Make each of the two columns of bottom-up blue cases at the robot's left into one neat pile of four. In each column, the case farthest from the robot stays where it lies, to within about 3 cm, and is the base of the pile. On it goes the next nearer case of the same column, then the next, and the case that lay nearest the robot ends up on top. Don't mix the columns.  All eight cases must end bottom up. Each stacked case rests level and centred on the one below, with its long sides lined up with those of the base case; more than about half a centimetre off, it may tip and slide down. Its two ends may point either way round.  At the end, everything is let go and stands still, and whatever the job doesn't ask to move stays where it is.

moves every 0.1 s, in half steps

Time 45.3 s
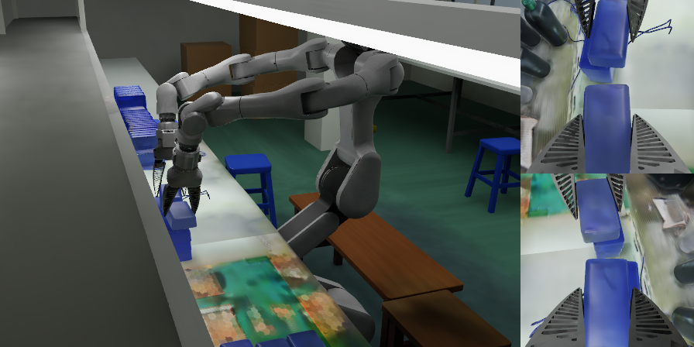C520 R423685696503593463402496482082e484602780 L437684657481595525594510534081e533575629

R471498485 L484510498e480494531
R481502487 L479498499
R488506491500500500490 L485500501
R487506495 L491504501500500500490
R488506498 L493506502
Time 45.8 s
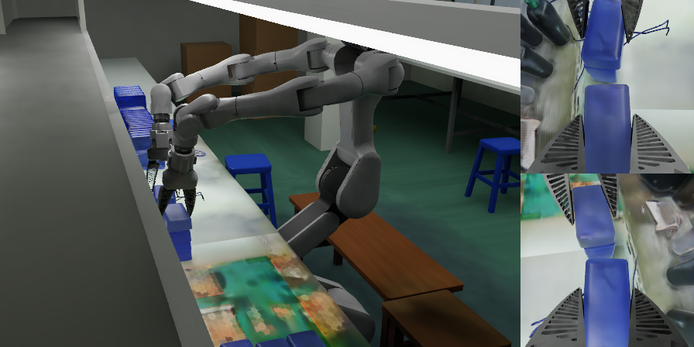C520 R419685693503593462402496483082e484601774 L434684656480595525594511534081e530575634

R490506498e498490489 L494506500501500498504
R492504499e496488492 L496506499
R489496494 L497506501
R493504495 L499508502
R498506499 L502506501e498492506
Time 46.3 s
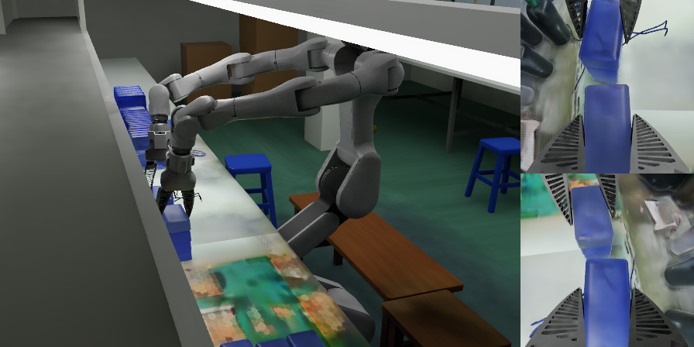C520 R417686693502593463402496483082e484600772 L433686656481595525594509534081e529575637

R500506500 L503504499498500499490e499492504
R502506501 L494494500
R501506503 L496498500499500502504
R501506503
R499506504
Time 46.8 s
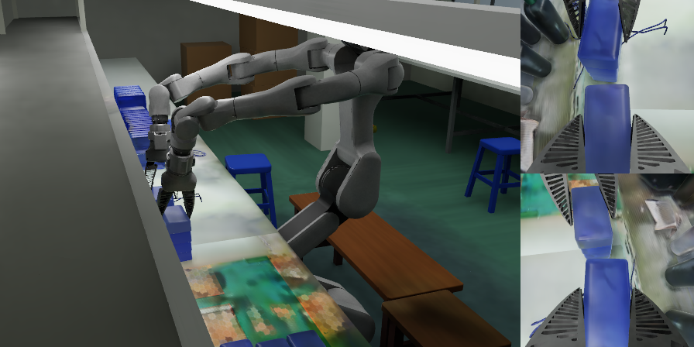C520 R417686693502593463402495482082e484600772 L433686656481595525594510533081e528575637

hold
hold
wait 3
R503504499 L500504500
R503510499 L499508502502502501500
R502508501502502501516 L501506503502502501517
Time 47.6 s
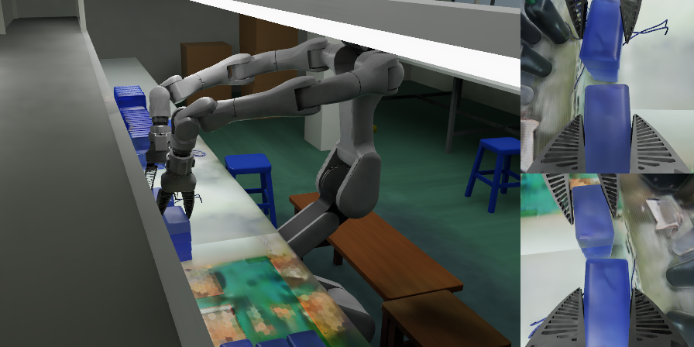C520 R418688692502593463402495482083e484600772 L433687656481595525594510533083e528575637

R499504502502502501516 L501504503500500500517
R499500502501502498512 L500500500500500500512
R499500504
hold
hold
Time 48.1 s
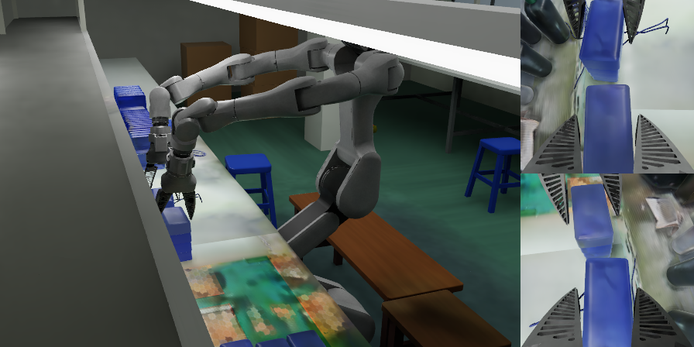C520 R418688692502593463402495483095e484600772 L433687656480595525594511533097e529575637

hold
R499472502 L501474503
R499446502 L502448501
R508426512 L515426495
R519420524 L529420490
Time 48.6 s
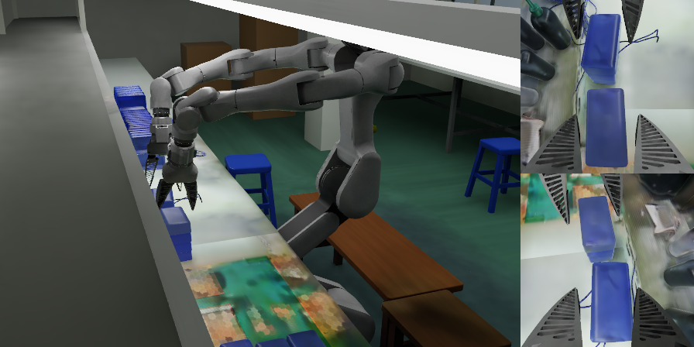C520 R420679694503593463402496482095e483596776 L435677656481595525594510532097e531570633

R526420539 L546420481
R532420546 L553422477
R519450530e500462553 L534452483e535460468
R501480513e499478521 L512482490e512478492
R493492502 L498496495
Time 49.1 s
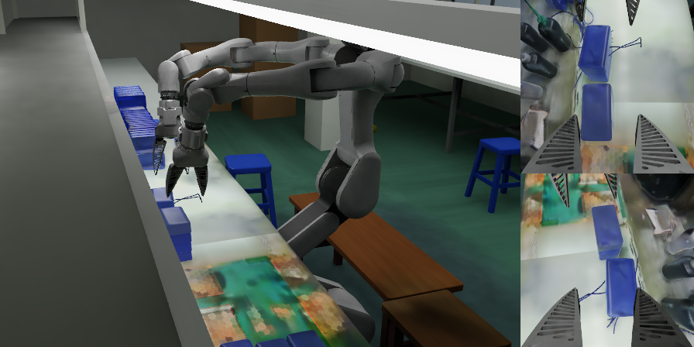C520 R425668700503593463402496483095e482588789 L443666653481595525594510533097e540561624

R496494499
R496496499
R496496499
hold
hold
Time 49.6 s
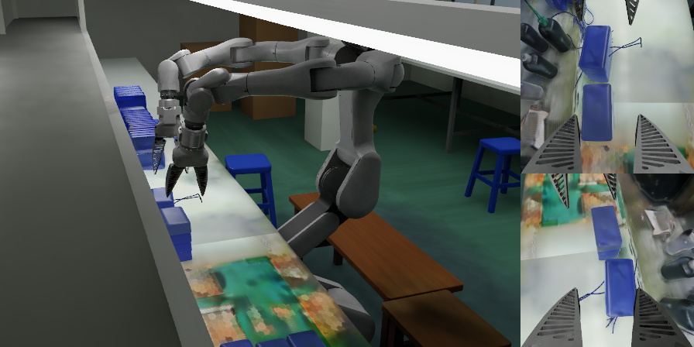C520 R425667700502593463402496483095e482588789 L443666653481595525594510533097e540561624

hold
hold
hold
hold
hold
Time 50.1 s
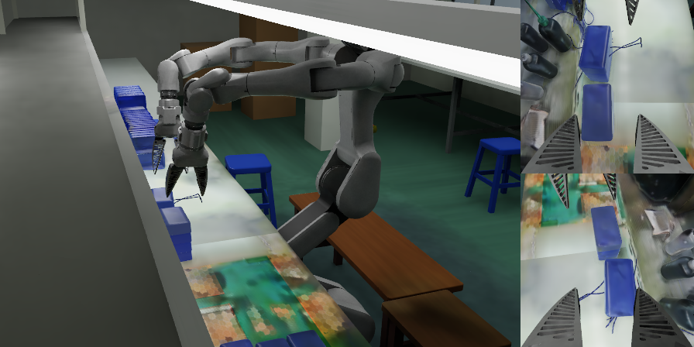C520 R425667700502593463402496483095e482588789 L443666653481595525594510533097e540561624

hold
hold
hold
hold
hold
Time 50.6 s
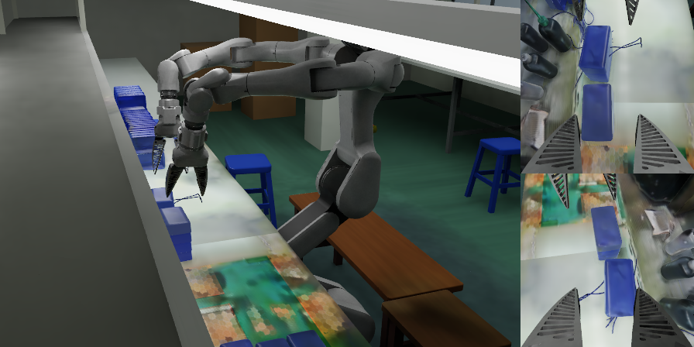C520 R425667700502593463402496483095e482588789 L443666653481595525594510533097e540561624

done
